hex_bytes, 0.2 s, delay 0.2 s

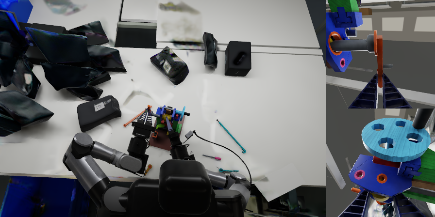R 40 1035 362, -26 -22 94, 6 97 24, 40. L -58 972 385, 26 -8 96, -97 -1 26, 10. Camera 1298, 2 93 38, 100 -2 0

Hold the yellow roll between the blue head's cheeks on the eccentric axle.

800800800800800800FFF8027CF7FD800800800FFF
